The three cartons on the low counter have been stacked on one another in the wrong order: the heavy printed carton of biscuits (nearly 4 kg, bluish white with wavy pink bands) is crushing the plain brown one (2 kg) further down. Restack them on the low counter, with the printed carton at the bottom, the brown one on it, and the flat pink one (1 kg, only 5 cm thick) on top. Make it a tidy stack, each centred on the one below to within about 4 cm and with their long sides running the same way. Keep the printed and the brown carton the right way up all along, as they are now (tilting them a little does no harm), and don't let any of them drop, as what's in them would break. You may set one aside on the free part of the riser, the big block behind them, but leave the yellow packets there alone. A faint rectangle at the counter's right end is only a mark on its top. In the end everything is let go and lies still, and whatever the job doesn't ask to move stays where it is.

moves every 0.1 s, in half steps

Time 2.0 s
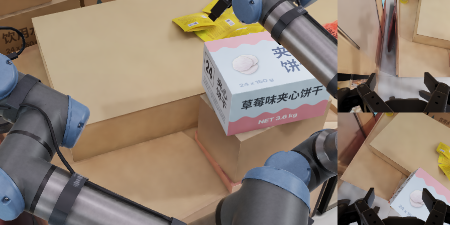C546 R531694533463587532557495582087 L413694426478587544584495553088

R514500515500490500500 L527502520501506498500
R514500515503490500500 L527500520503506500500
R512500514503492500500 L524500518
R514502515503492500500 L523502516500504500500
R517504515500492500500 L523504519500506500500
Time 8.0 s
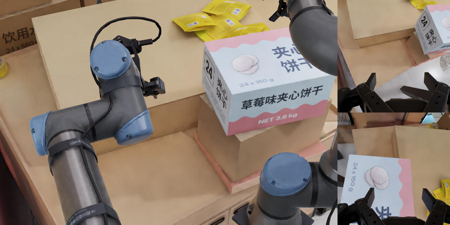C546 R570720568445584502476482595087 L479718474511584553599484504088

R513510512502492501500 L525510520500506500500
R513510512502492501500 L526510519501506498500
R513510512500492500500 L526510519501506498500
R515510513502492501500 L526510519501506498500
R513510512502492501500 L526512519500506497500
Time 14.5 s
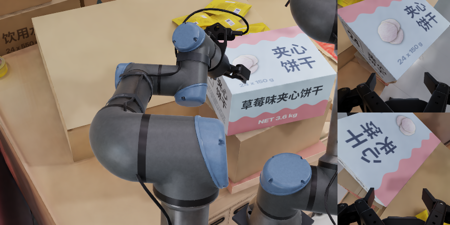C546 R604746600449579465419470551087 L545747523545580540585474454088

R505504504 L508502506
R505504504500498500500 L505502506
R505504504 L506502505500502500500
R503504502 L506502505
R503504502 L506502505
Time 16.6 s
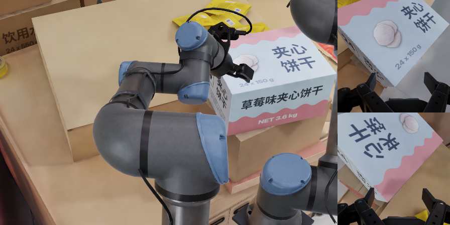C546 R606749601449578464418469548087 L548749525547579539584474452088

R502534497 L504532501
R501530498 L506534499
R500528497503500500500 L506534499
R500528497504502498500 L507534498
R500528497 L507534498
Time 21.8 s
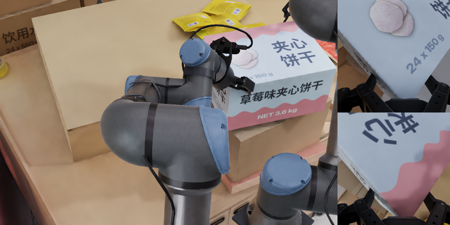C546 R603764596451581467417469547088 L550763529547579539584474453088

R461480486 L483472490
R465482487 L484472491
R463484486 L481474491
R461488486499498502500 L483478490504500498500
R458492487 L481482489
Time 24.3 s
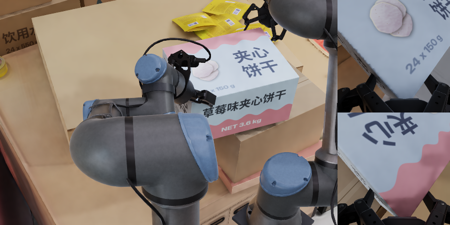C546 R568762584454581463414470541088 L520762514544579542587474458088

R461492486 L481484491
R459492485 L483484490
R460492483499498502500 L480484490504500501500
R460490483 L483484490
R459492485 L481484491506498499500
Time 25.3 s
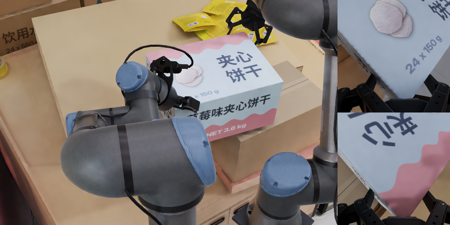C546 R554762579455581462413469539088 L508762508543579544588474461088

R460492483 L483486490
R457492484 L481486491503500500500
R460492483499498502500 L483486490
R457492484 L480484490
R457492481 L480486490506500499500
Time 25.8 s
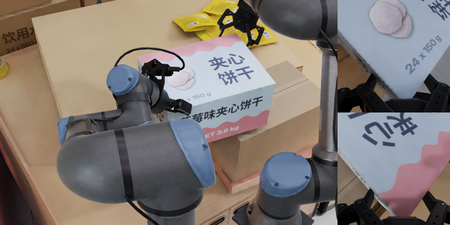C546 R547762577455581462412470538088 L502762504542580544589474462088

R459490482 L480486490
R460490483499498502500 L483486493506498499500
R460490483 L481484491
R459492482 L481486491
R459492482498498503500 L479484492
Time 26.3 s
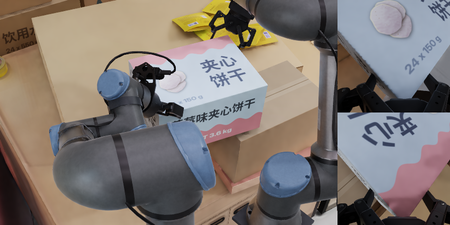C546 R541762574456581461412470537088 L496762501541579545589475463088

R459492482 L480488490
R459492482 L481486491504500498500
R459494482499498502500 L480488490
R457490484 L481486491
R459492482 L481486491504500498500
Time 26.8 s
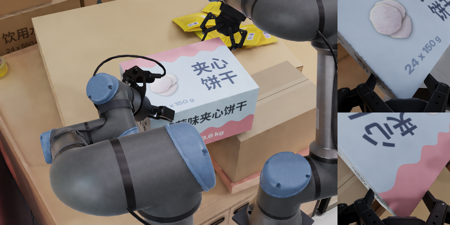C546 R533762572457581460411470535088 L490762498541579545590474464088

R460492483500498503500 L483486493
R460492483 L481486491504498498500
R459490482 L481486491
R459492482499498502500 L480486490
R459492482 L481488491
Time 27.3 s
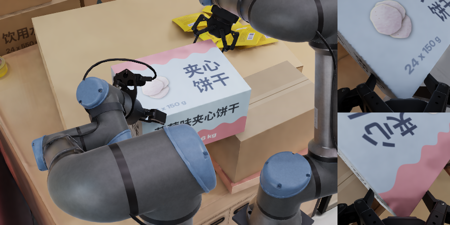C546 R526762570457581460411470534088 L484762495540579546590474466088

R459492482 L480488490504500501500
R459492482498498503500 L481488491
R459490482 L481486491
R459490482 L481488491503500500500
R459492482499498502500 L481486491
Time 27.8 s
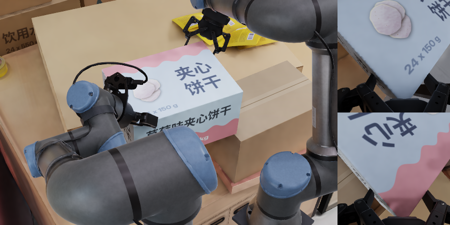C546 R520763567457581459411470533088 L478762492539580546591475467088

R459490482 L481488491
R459490482 L480488493504500498500
R461492482 L481488491
R459494482498498503500 L481490491
R459494482 L481492491506500499500
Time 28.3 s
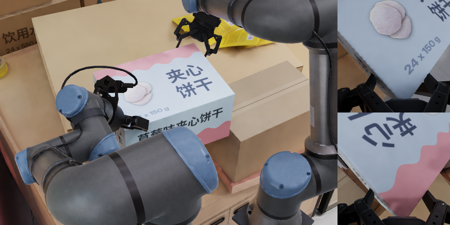C546 R513763565458581459410470532088 L473762490539580546591474468088

R459494482500496503500 L483492493
R460498483 L482492494504498501500
R461500482 L482494494
R461502482 L480496493
R460502481 L481498491
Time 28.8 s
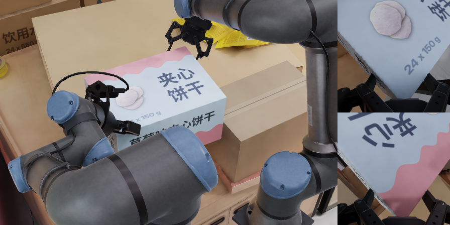C546 R506764562459581459410470530088 L466763486538580547592475469088

R461502482498498503500 L483498493
R461506482 L485502494504500498500
R461510482 L485504494
R463510483499498502500 L485504494
R465512484 L485506497506500499500
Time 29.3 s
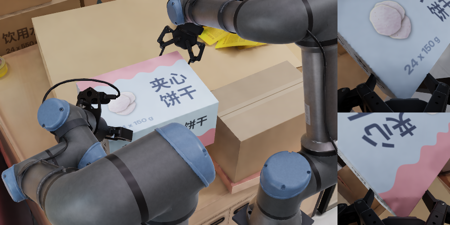C546 R499767560459581458409469529088 L461766484538580548592474470088

R465514484 L485510497
R467518484496498502500 L487512498
R467514484 L487512498503500500500
R469516485 L490514497
R469516485 L490514497
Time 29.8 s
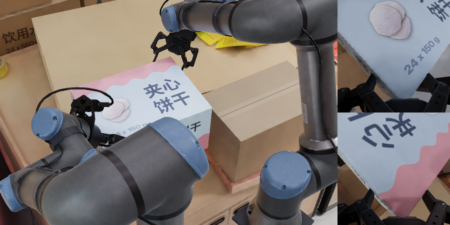C546 R494772558460581457409470529088 L457771482537579548592474471088

R469520485498498503500 L488516496
R471520486 L488516499
R471520486 L490518500504500498500
R472520484 L490518500
R472520484 L491518499
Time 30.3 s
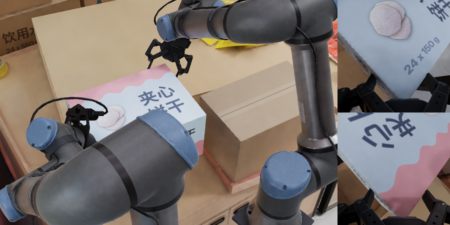C546 R490778557460581457409469528088 L453777480537579548592474472088

R472522484499498502500 L491516499504500501500
R472522484 L493518500
R472522484 L490518500
R472522484 L490518500
R472520484 L490516500
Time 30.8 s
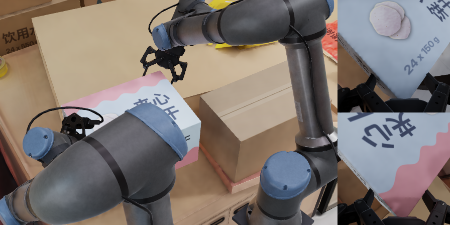C546 R486784555460581457409469527088 L450783478536580548593475472088

R473520486498498503500 L492516501504500498500
R472520484 L490516500
R472520484 L491518499
R472520484 L491518499504500501500
R472520484497498500500 L493518500
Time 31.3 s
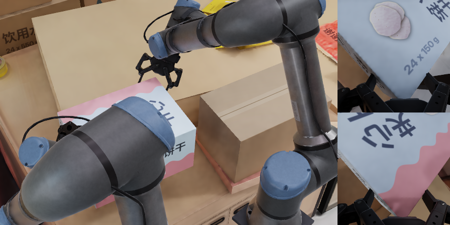C546 R482790554460581457409469526088 L447789476536579549593474473088

R472522484 L490518500
R472522484 L488520499
R472520484 L490518500
R472520484498498503500 L492518501503500500500
R472520484 L492516501
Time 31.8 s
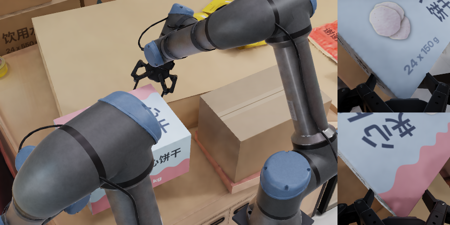C546 R478796553461581457408470526088 L443795475536580549593474474088

R472520484 L490518500
R471520482 L490518497506500499500
R473520483498498503500 L491520499
R473520483 L491520499
R472520484 L490520500503500500500
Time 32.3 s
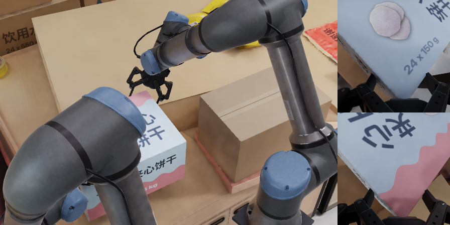C546 R474802551461581456408469525088 L440802473535579550593474474088

R472520484 L490518500
R472520484496498502500 L490518500
R473520483 L490518500
R470520483 L490518500
R470520483499498502500 L490518500503498500500
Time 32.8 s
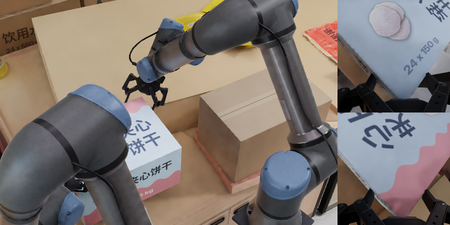C546 R470808550461581456408470525088 L436807471535579550593474475088

R470520483 L488520499
R470520483 L490520500
R473520483 L488520499
R472518484498498503500 L490518500
R473518483 L490518500
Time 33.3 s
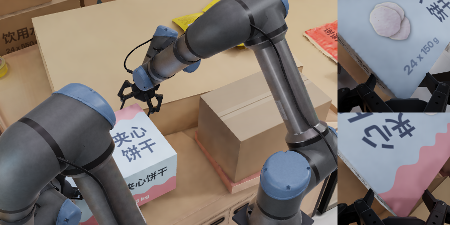C546 R466814548462581455408470524088 L433814469535580550594474476088

R472520484 L490518500
R470520483 L487518501
R470520483498498503500 L489518502
R469518485 L489518502504498501500
R470518483 L489518502
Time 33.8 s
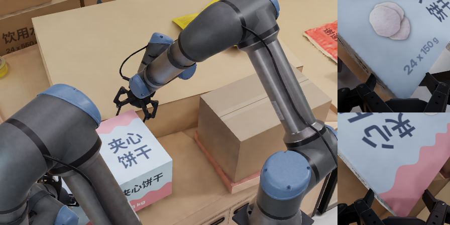C546 R462821547462581455408469523088 L430820468534580550594475477088

R470518483498498503500 L489518502
R473518483 L490518500
R472518484498496503500 L489518502
R472520484 L489520502
R471520486 L489520502
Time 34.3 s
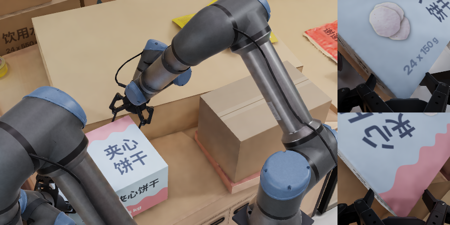C546 R458827545462581455407469522088 L427826466534580550594474477088

R472520484 L489518502
R478510486 L494508505
R482508487 L501510506
R485512489 L503514502
R490520493 L500520500
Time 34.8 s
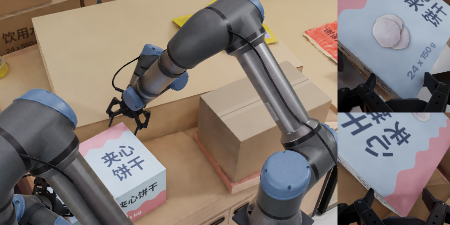C546 R456830544462580454408469522088 L425829466533579551594475477088

R490520493 L501520498501498498500
R492516494 L501518498
R492514494 L500518497
R493510492 L501512496
R495508494 L499512494
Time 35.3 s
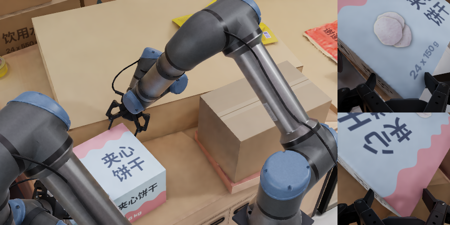C546 R455833544462580454408468522088 L424832466534578553594475477088

R496508495 L499512494
R496510495 L499514494
R500500500 L500500500500500500500
R500500500
R502498501 L503494500
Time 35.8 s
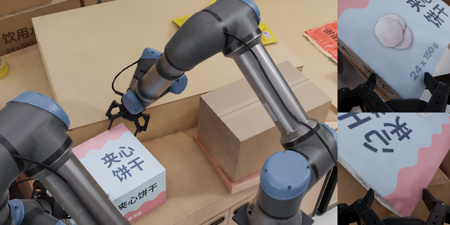C546 R455834544462580454408468521088 L424831467534577554594475478088

L502496497
L502496497
hold
hold
R503474502 L502480501
R505448504 L500462500
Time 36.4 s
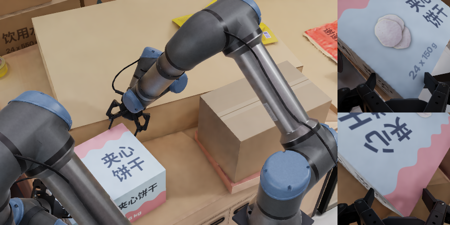C546 R455832545462580454408469522087 L424829466534578553594474478088

R528418513501500498500 L519436509500500503500
R547410520 L537424514
R551434522502502497500 L541440515499500504500
R535462516 L527466510
R525482510 L522484506
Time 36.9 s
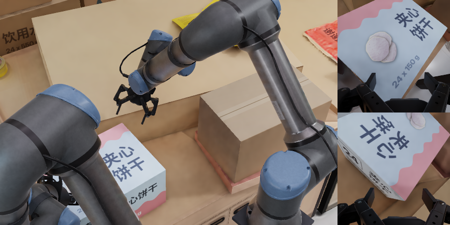C546 R464818548463581455407470522087 L430817469532579553595476478088

R527480510498500499500 L521484508500502503500
R526480509 L523482509
R526480512500500497500 L521484508
R523478512 L521482508500500503500
R525480513 L521484508
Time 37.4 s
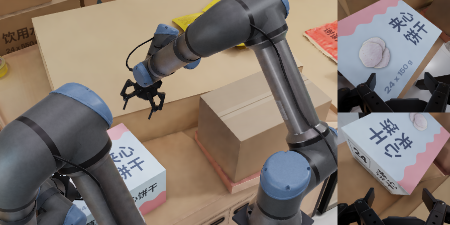C546 R470814551464581454407472522087 L435814471531579553595478477088

R523480512501500498500 L521484508
R526480512 L521484508
R525478510 L521484508500500503500
R526478512501502498500 L523484509
R525480510 L523484509
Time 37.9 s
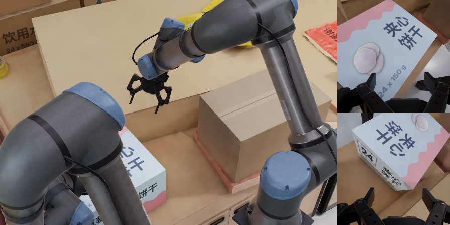C546 R475810553465582455406473523087 L440810473530579553595479477088

R526480512500500497500 L523482509500500503500
R526482512 L521482508
R523480512500500497500 L520484507
R525480510 L521484508500500503500
R525480510 L522484506
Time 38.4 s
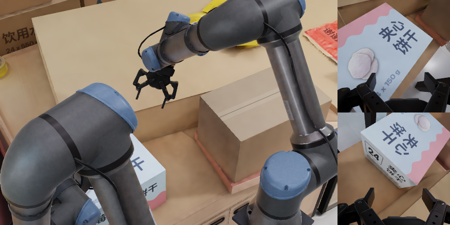C546 R481806555467582454406475523087 L445807475529580553595481477088

R526480512 L524484508
R525480513501500498500 L521484508500502503500
R525478513 L523484509
R526480512500500497500 L521482508
R525480510 L523482509500500503500
